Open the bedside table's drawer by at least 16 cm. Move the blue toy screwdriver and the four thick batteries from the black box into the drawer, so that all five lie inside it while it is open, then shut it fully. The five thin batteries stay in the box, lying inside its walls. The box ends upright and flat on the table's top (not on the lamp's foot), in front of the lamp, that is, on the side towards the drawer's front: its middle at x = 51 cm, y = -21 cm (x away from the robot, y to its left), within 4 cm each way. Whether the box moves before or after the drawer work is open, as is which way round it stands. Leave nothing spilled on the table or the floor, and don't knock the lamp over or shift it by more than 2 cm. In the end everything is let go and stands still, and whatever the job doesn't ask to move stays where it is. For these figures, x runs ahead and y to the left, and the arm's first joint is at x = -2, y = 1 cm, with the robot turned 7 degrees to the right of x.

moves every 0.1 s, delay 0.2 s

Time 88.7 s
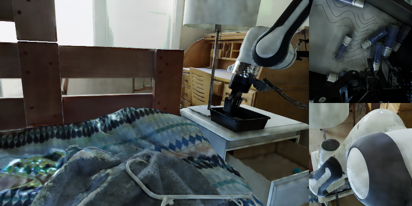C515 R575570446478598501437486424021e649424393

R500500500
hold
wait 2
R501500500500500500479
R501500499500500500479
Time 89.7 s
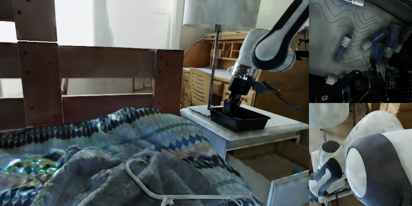C515 R575570446477597501437486424013e649425394

R504485499
R507471498
R515456495500501499490
R523443490499502499490
R536450478499505497490
R544461468498507496490
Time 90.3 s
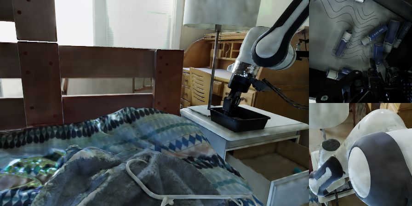C515 R575565447476597502436486425013e651422391

R550474459498508495490
R550482455498510495490
R548484456499511496490
R547484458499512496490
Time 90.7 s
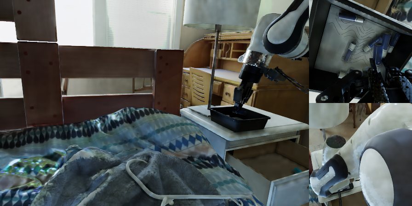C515 R585558441479598502431487429013e655413384

R547484460500512496490
R547484461500512496490
R548485462501512496490
R548487462501513496490
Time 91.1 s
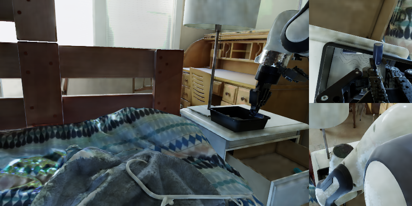C515 R597557431482598503423488437013e657407377

R549493464501514496490
R549499467501514496490
R547509474501514495490
R544518480500514495490
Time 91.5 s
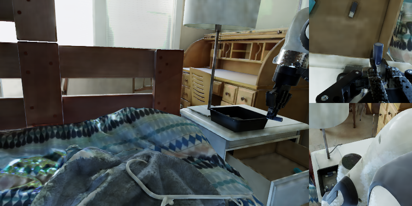C515 R608558422485599504416490447013e658403371

R536526488500513496490
R528533494500512497490
R522539499500510497490
R519544502500510497490
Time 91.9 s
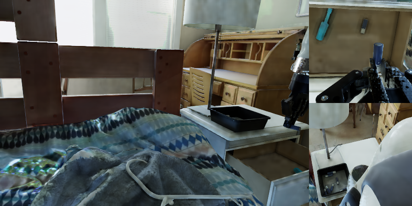C515 R620564418490599506409493459013e655404372

R516547505499509497490
R515548509499510498490
R515548511499510498490
R517549513500510498490
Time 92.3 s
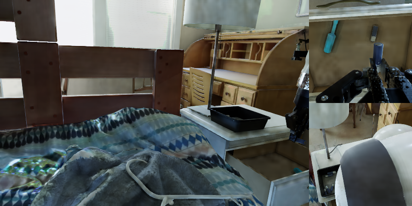C515 R626577417493600506406496467013e649412381

R517549512500511497490
R516549512500511497490
R510550509500508498490
R504550507500505499490
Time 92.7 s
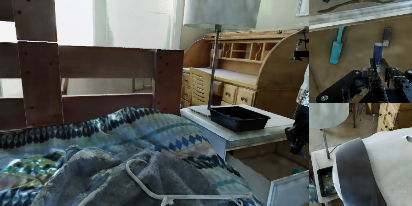C515 R631590420496600506403498476013e645424391

R501537506500503499490
R500534505
R499530505
R498527505
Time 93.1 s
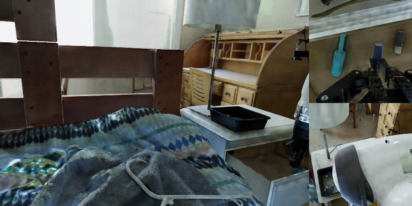C515 R633603420497600505402498478013e642436398

R499522504
R499519504
R500516504
R500513504
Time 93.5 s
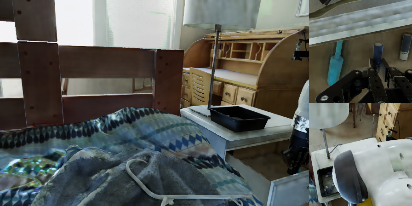C515 R632610420497600505402498478013e640443401

R500512504
R500510503
R500510503
R499510503
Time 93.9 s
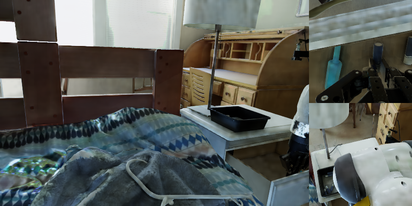C515 R632614421497600506402498478013e639448402

R499507503
R499504503
R499502503
R500500502
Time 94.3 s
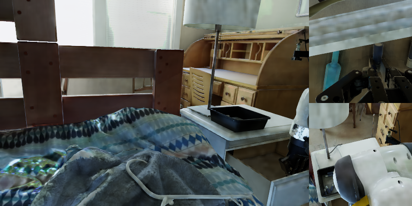C515 R632617421497600506402499478013e639450403

hold
R499500500500502500514
R499500499500501500513
R499500499500500501513
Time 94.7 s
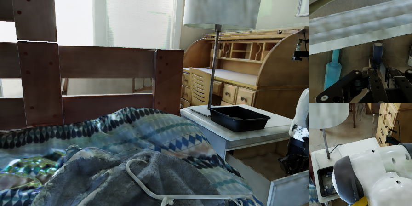C515 R632617422498600506402499480013e638450403

R499500499500500501505
hold
hold
hold
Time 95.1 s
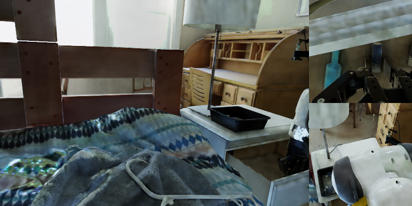C515 R632617421498600507402499481027e638451403

hold
hold
hold
hold
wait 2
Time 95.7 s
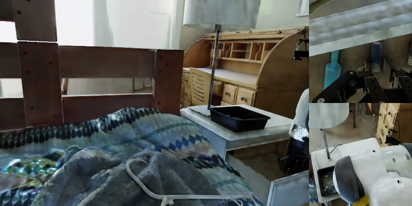C515 R632617422497600507402499482027e639450403

hold
R501476499
R501452500
R500430498500499500540
R499412496499499500540
R500427492498499499540
